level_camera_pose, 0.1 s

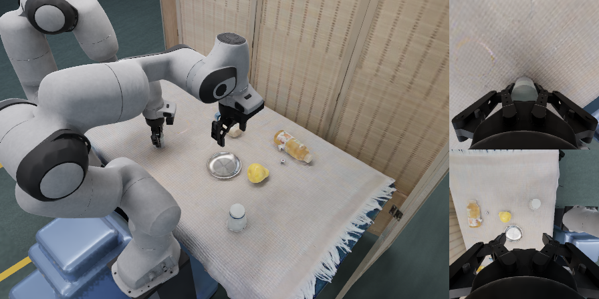R 22 732 724, 2 100 1, -71 2 -71, 85. L -276 1021 987, 0 100 -1, -2 -1 -100, 47. Camera 1057, 0 74 67, 100 0 0
R506683431502600501429502429085 L431755497500600499498499400047

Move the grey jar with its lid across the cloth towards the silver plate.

L430756496500600500497500400007
